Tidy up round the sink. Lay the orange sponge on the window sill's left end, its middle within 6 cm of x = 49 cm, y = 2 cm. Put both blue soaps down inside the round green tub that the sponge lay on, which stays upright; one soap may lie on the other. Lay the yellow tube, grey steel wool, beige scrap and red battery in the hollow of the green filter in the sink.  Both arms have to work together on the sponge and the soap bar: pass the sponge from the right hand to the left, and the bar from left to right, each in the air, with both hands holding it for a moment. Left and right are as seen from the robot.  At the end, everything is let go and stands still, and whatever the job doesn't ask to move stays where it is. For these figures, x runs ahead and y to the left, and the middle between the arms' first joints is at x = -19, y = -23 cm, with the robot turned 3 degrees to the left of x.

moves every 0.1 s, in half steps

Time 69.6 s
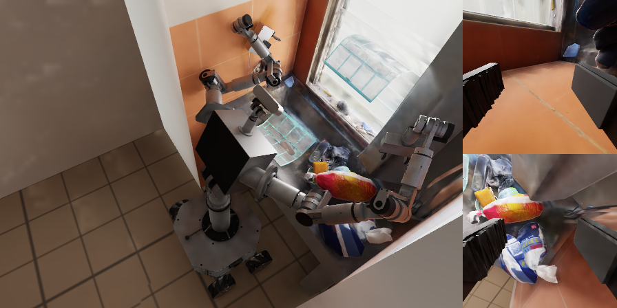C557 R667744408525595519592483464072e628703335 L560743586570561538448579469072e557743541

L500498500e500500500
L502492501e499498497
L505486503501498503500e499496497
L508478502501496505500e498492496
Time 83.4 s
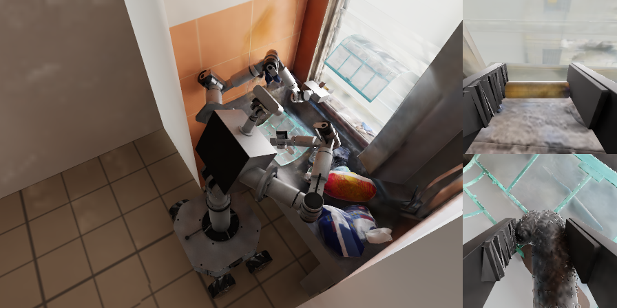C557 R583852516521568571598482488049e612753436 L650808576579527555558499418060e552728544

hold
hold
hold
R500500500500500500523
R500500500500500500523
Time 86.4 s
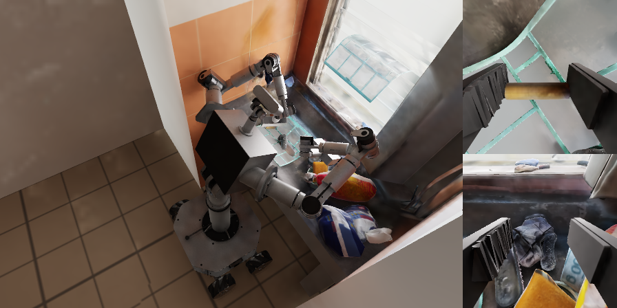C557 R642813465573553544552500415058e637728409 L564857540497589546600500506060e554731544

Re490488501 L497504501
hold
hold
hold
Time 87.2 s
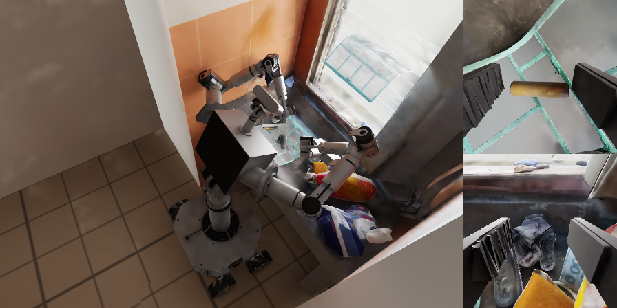C557 R642813465573553544552500415058e636727409 L563857540497589546600500506072e554731543

hold
hold
L500488496
L500476493
L503448488
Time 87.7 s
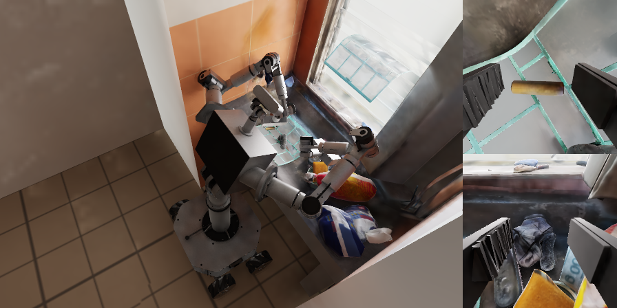C557 R642813465573553544552500415058e636727409 L564853540497588547600500507072e553728543

L504426481
L528426477504510493500
L548432475506520490500
L582446472512536484500
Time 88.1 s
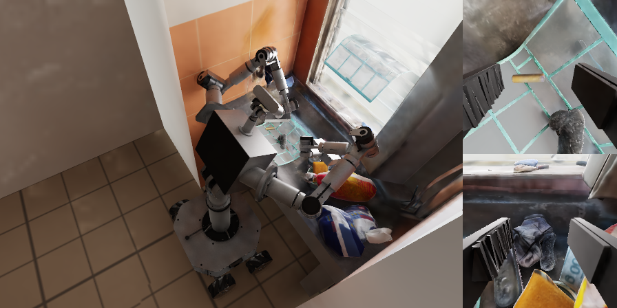C557 R642813465573553544552500415058e636727409 L571839536507586550600495496072e548720540

L611458471515548479500
L618464471516552477495
L621464470517554475495
L624462469519554476495
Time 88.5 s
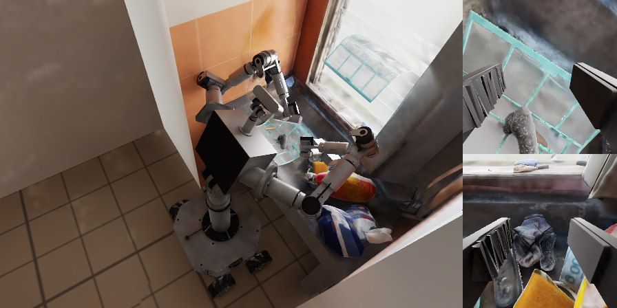C557 R642813465573553544552500415058e636727409 L597831529541576550588482456067e547717530

L621462470519554476500e504508489
L621462470519554476500e509512505
L620464467518552478500
L619466469518552478495
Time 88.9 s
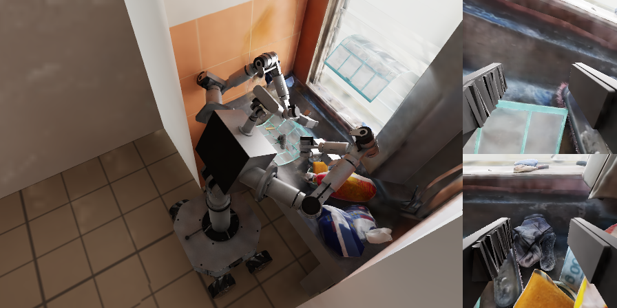C557 R642813465573553544552500415058e636727409 L623822522571560536559476423064e548719529

L620464472517554475495
L620464472519554476500e516526540
L617466472518552478500e520534552
L616468474516550477495
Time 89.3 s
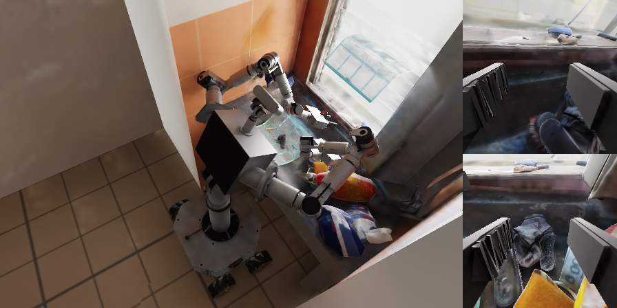C557 R642813465573553544552500415058e636727409 L649814514590542509519481404060e551725536

L618466475519552476495
L612478477516546482500
L607488481512538484500
L589510484507522488500
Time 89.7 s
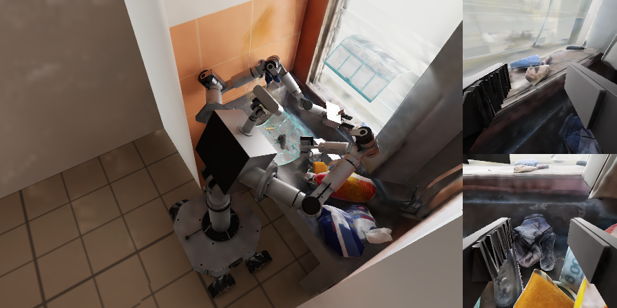C557 R642813465573553544552500415058e636727409 L673809509594529483485491401057e555737544

L573530491504510493500
L548530489
L531522495
L514512497
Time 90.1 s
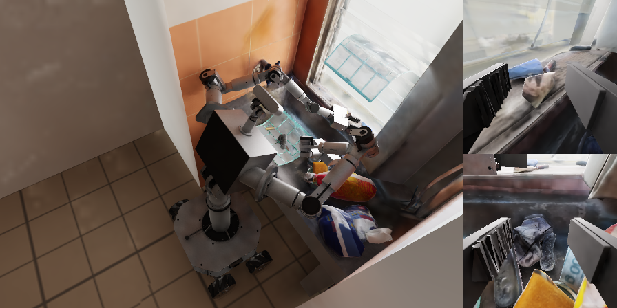C557 R642813465573553544552500415058e636727409 L682814507594528480482492402057e559748543

L503504499
hold
hold
L507504497499502502500
L510508495
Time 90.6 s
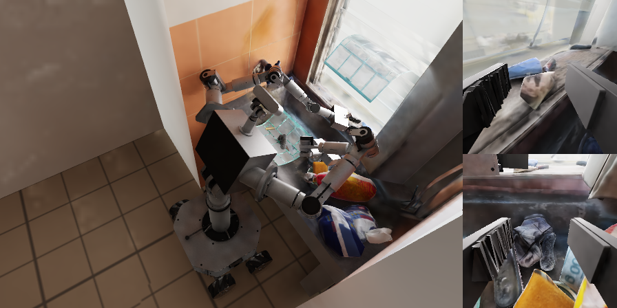C557 R642813465573553544552500415058e636727409 L683815507594528479481492402057e559750542

L512506496499504502500
L513508494
L514508497499502502500
L512510496
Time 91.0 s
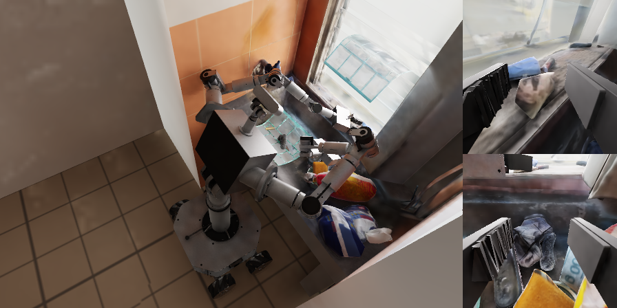C557 R642813465573553544552500415058e636727409 L686816505593529477479491403057e560753541

L514510497
L512512496
L507510497e501520503
L501510498e501516510
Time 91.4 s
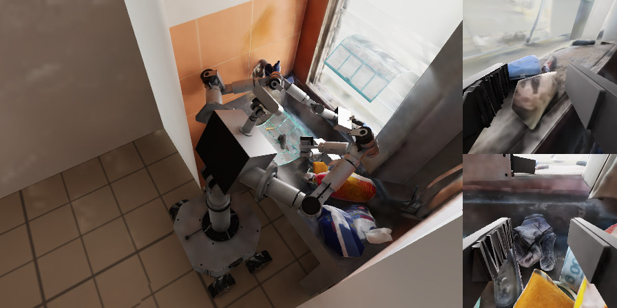C557 R642813465573553544552500415058e636727409 L688818505593529477479493403057e560757539

L500508500
L500506500
L499504502498500499495
L500502500498500499495
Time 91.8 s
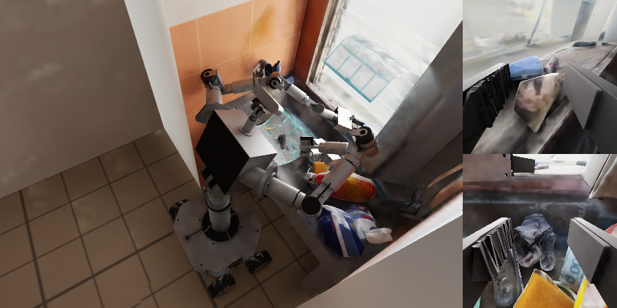C557 R642813465573553544552500415058e636727409 L689818506593528477479492403054e560758541

L500502500499500502494
L500502500499500502494
L498502499500500500494
L498502499500500500494
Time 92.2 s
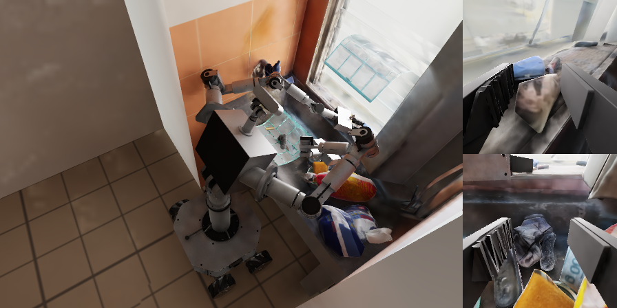C557 R642813465573553544552500415058e636727409 L689818506593528478479492402046e560758541

L500500500499500502494
L500502500499500502494
L501500498500500500494
L499500497500500500494
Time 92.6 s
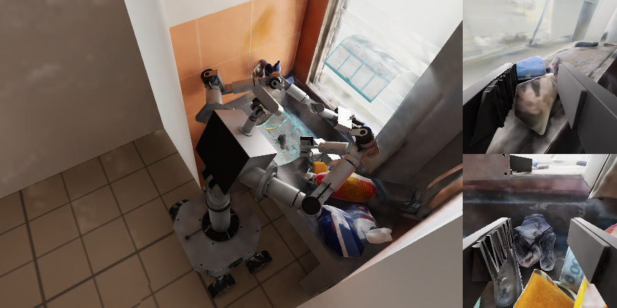C557 R642813465573553544552500415058e636727409 L689818506593529478479492402040e560758541

L498500499500500500494
L500502500500502500495
L500500500500500500507
Le500496493
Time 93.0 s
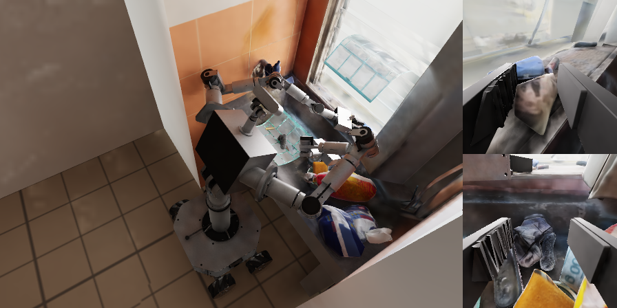C557 R642813465573553544552500415058e636727409 L689818506593528478479492403040e560758541

hold
hold
hold
hold
L497490498
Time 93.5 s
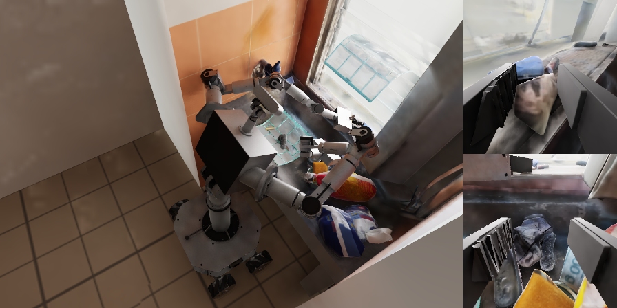C557 R642813465573553544552500415058e636727409 L688818506593528478479492403040e560757541

L493478496499502502500
L468466483
L449456472
Re489486503 L421460464499496502500
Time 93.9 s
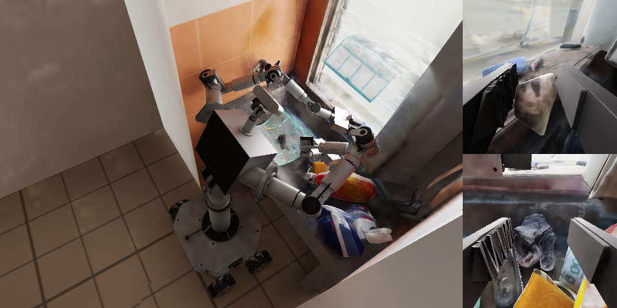C557 R642813465573553544552500415058e636727409 L679813501593530477479491403040e558746541

Re486484503 L399466467498490503500
L385488489496476511500
L380506514493464519500
R511500504 L382520534493458524500
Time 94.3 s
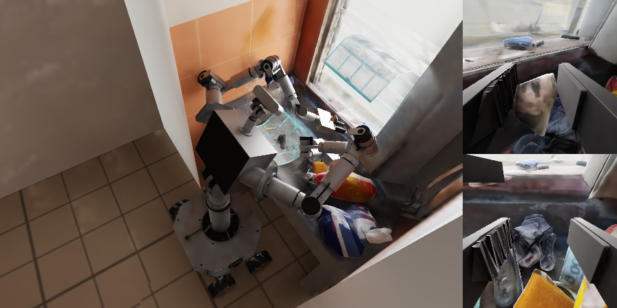C557 R642813465572553544552499415058e634725409 L655813501592539496502485401040e553728536

R522498511502502497500 L386526546493454524500
R547494523505502491500e495492501 L386530550493452524500
R565494535506502490500e498494499 L384532549490452524500e489480496
R589488546507504485500 L384532549490452524500e497490510
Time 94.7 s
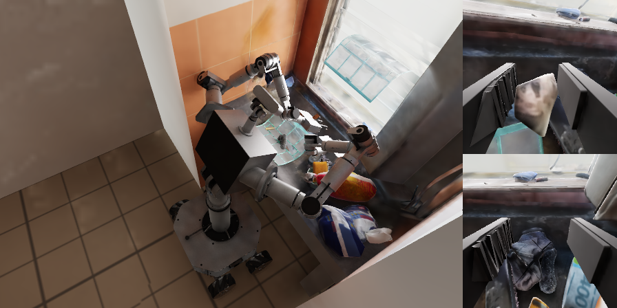C557 R654811472576546545551499414058e635725409 L630819512580555524540482410040e549721531

R602488555508504484500 L384534549490452524500
R609488556510504483500 L385534547490452524500
R611488555510504483500 L385534547492452525500
R602498552507504485500 L384534549492450525500
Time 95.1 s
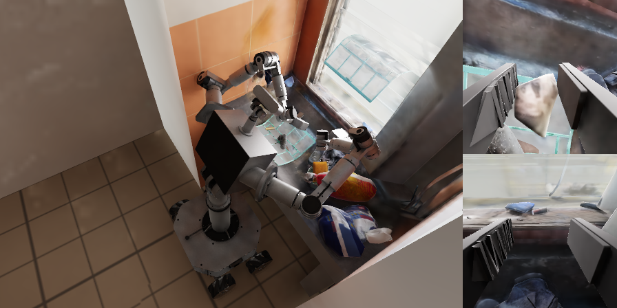C557 R676809484583533545548499413058e638731409 L605827522555570545572487432040e549720532

R594508550507504488500 L382534548490450524500
R577520542505502491500 L387540544490454524500
R564530534 L391546542491456523500
R542526523 L409562527492466516500
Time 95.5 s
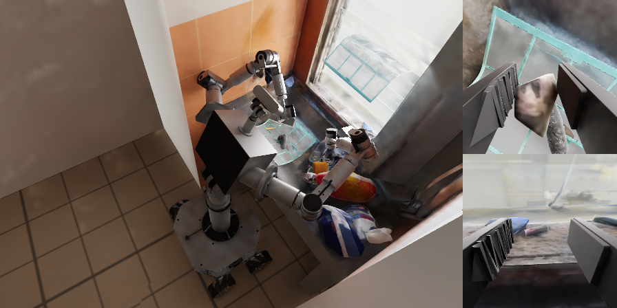C557 R692813492585528545547499412058e640739412 L581836530527580553592496460040e551723536

R527516514 L428574515494476513500
R511506509 L451576503498488508500
R502500504 L471574494
R498498503 L484554495
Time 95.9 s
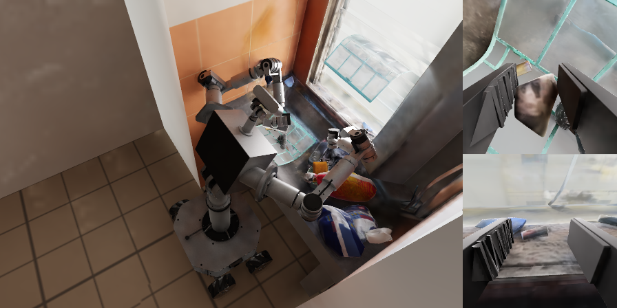C557 R695815493585528545547499412058e641741412 L572849531519582553595499467040e555732535

R498498503 L493534500
R498498503 L499514502
Le504510509
Le502506508
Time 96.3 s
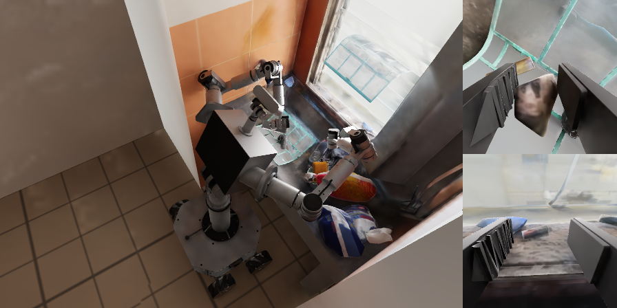C557 R694815493585528545547499412058e640741412 L571854531519582554594500467040e556736534

hold
hold
hold
hold
hold
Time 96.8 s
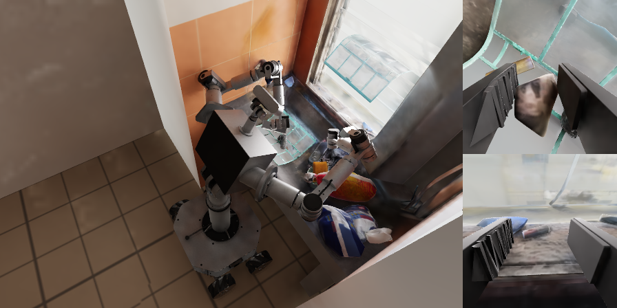C557 R694815493585528545547499412058e640741412 L571854531519582554594500467040e556736534

R507500500 L500500500500500500516
R514500499500498500500 L500500500500500500516
R518498497500496500500 L500500500500500500505
R520498498 Le503512514
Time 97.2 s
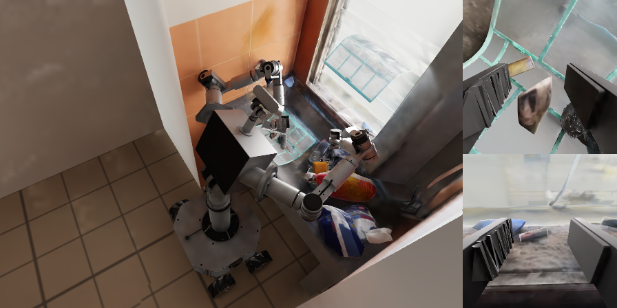C557 R697815493584528547549499413058e641741411 L571854532519582554595500467056e557736534

R519498500503498499500 Le504514516
R516500500503496499500
R515500502
R514500504
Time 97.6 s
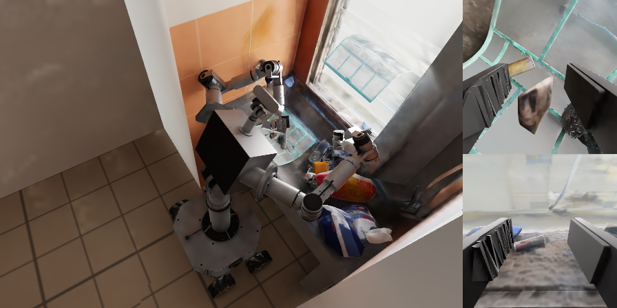C557 R700815494583527549551500414058e643741410 L571854531518582554595500467056e557738536

R513498506
R515500507
R505500510
R496500511
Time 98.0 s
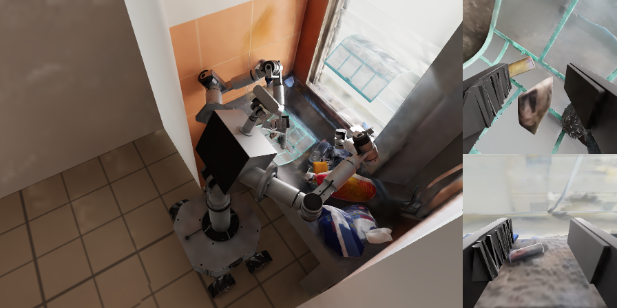C557 R702814495583527548550500414058e643742410 L571854531518582554595500467056e557738536

R492500514 Le503508511
R491500515 Le503510511
R495508509
R498514503
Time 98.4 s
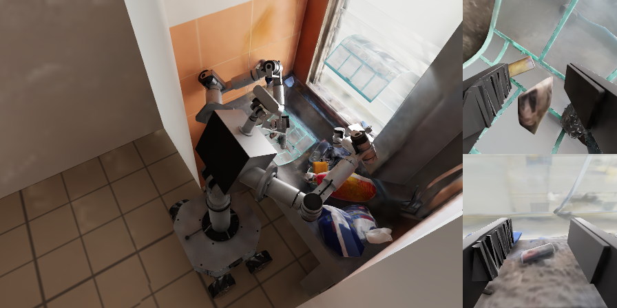C557 R701815498583527548550500413058e642743412 L571854531518582554595500467056e557739537

R500516500
R499516497
R501512498
R500510500
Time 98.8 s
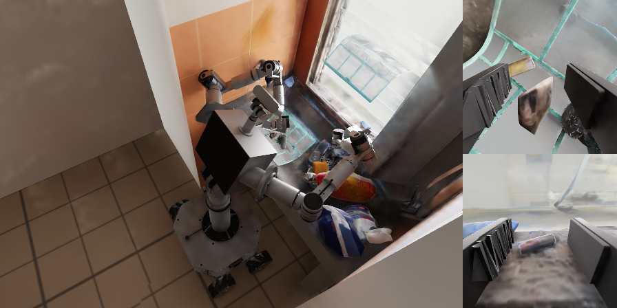C557 R701818498583527548550500414058e642745412 L571854531518582554595500467056e557739537

R500506500500500500495
R500502500499500502495
R500500500499500502493
R500500500500500500493
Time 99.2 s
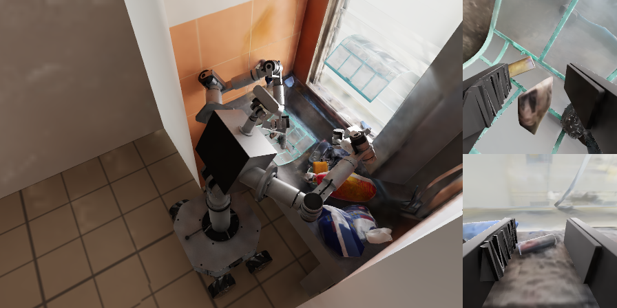C557 R701818498583527548550500414050e641745412 L571854531518582554595500467056e557739538

R500500500500500500493
R500500500500500500493
R500500500500500500493
R500500500500500500493
